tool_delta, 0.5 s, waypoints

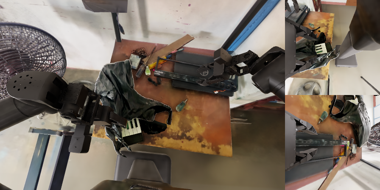R 298 631 305, -53 84 12, 20 -1 98, 58. L -100 562 50, 37 91 -19, -92 38 5, 63. Camera 717, 0 95 31, 100 0 0

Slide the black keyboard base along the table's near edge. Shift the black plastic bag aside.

R570381490493511488476 L511577509471511454501
